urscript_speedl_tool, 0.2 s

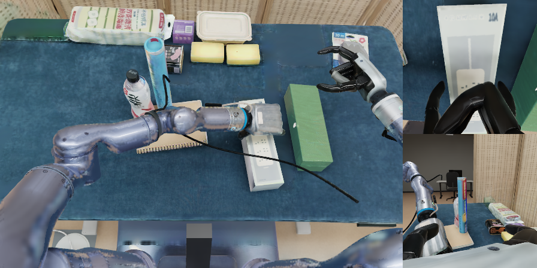R 298 597 459, -99 -3 16, 16 -1 99, 90, tips -12 79 135, -18 155 142, -26 78 89, -36 77 70, -51 83 60. L 176 788 381, 2 99 -16, 99 0 11, 90, tips 27 71 133, 40 148 140, 37 73 85, 46 78 65, 62 74 56. Camera 850, 2 90 44, 100 -2 0

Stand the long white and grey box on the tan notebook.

speedl(in_tool([0.000, 0.000, 0.000, 0.00, 0.00, 0.00]), a=5) # right
rq_move(2) # right
set_thumb([0.000, 0.000, 0.000]) # right
set_index([0.000, 0.000, 0.000]) # right
set_middle([0.000, 0.000, 0.000]) # right
set_ring([0.000, 0.000, 0.000]) # right
set_little([0.000, 0.000, 0.000]) # right
speedl(in_tool([0.005, 0.002, 0.043, 0.00, 0.00, 0.00]), a=5) # left
rq_move(4) # left
set_thumb([0.000, 0.000, 0.000]) # left
set_index([0.000, 0.000, 0.000]) # left
set_middle([0.000, 0.000, 0.000]) # left
set_ring([0.000, 0.000, 0.000]) # left
set_little([0.000, 0.000, 0.000]) # left
